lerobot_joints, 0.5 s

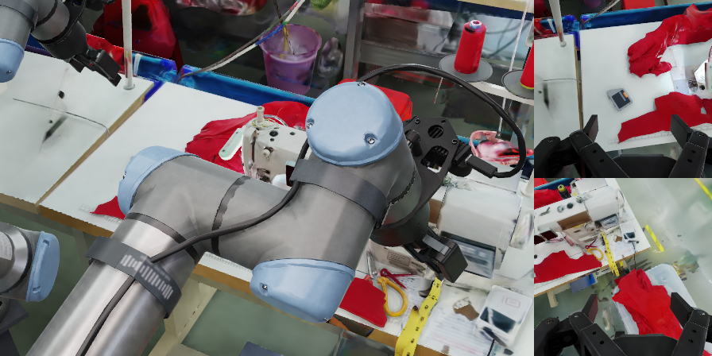R joints -73 -53 -112 -77 81 16, 367 -376 436, 48 -1 -88, -4 -100 0, 87. L joints -54 -56 -126 -61 79 19, 400 367 331, 48 10 -87, 22 -97 1, 87. Camera -138 -634 1032, 53 53 -66, 71 -70 0
{"right_j1.pos": -73.4, "right_j2.pos": -53.0, "right_j3.pos": -112.0, "right_j4.pos": -77.3, "right_j5.pos": 81.4, "right_j6.pos": 15.7, "right_grip.pos": 99, "left_j1.pos": -54.1, "left_j2.pos": -55.7, "left_j3.pos": -126.3, "left_j4.pos": -60.6, "left_j5.pos": 78.7, "left_j6.pos": 19.3, "left_grip.pos": 99}

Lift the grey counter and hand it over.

{"right_j1.pos": -73.4, "right_j2.pos": -53.0, "right_j3.pos": -112.0, "right_j4.pos": -77.3, "right_j5.pos": 81.4, "right_j6.pos": 15.7, "right_grip.pos": 99, "left_j1.pos": -64.2, "left_j2.pos": -70.3, "left_j3.pos": -139.8, "left_j4.pos": -30.2, "left_j5.pos": 92.0, "left_j6.pos": -4.3, "left_grip.pos": 100}
